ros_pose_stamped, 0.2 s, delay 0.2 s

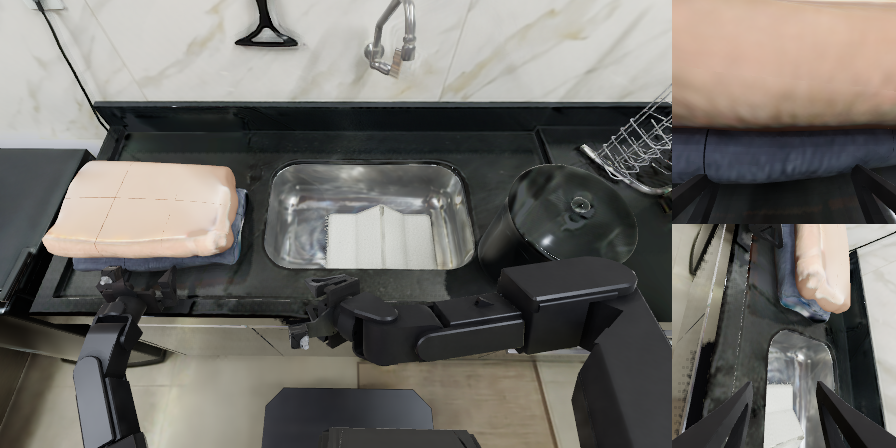R 307 88 335, 49 67 -56, 73 4 69, 50. L 391 465 209, 93 0 -37, 1 -100 2, 99. Camera 132 35 931, 47 2 -88, 2 -100 -1
right_pose: {position: {x: 0.3066, y: 0.0881, z: 0.3346}, orientation: {x: 0.509, y: 0.721, z: 0.470, w: 0.008}}
right_gripper: {position: 0.0496}
left_pose: {position: {x: 0.3912, y: 0.4651, z: 0.2087}, orientation: {x: 0.827, y: 0.012, z: 0.563, w: 0.006}}
left_gripper: {position: 0.0995}

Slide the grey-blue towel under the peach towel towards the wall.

right_pose: {position: {x: 0.3067, y: 0.0882, z: 0.3345}, orientation: {x: 0.510, y: 0.720, z: 0.470, w: 0.008}}
right_gripper: {position: 0.0503}
left_pose: {position: {x: 0.4546, y: 0.4733, z: 0.2098}, orientation: {x: 0.830, y: 0.002, z: 0.558, w: -0.005}}
left_gripper: {position: 0.1000}
